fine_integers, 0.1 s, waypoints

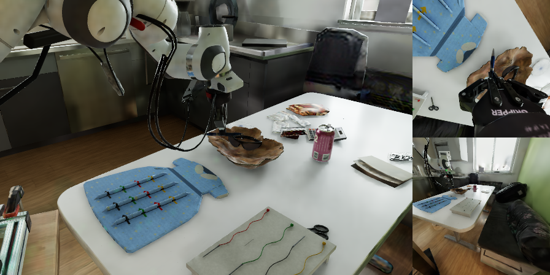R 674 377 126, 14 5 -99, 51 85 11, 10. Camera 277 -510 572, 32 84 -44, 93 -36 0
67357,37706,12592,8063,29108,1308,973

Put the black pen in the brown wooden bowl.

71069,39449,10175,9577,28886,1667,0
